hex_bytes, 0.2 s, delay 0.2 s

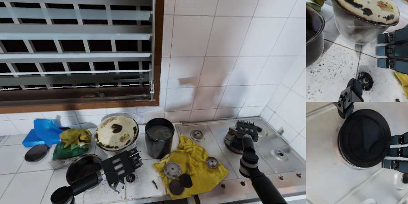R 544 782 607, -3 99 -17, -90 -10 -42, 82, tips -105 -30 148, -145 -153 128, -118 -173 130, -84 -180 129. L -134 755 380, -30 89 34, 37 -22 90, 67, tips -110 58 136, -127 135 137, -100 152 137, -75 171 129. Base. Camera 823, 1 61 79, 100 -1 0

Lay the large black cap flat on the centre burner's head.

8027EC7FD7F87F58034CA8008008008008008008008008008008008008008008008008008006CC800800800800800800800800800800800800800800800
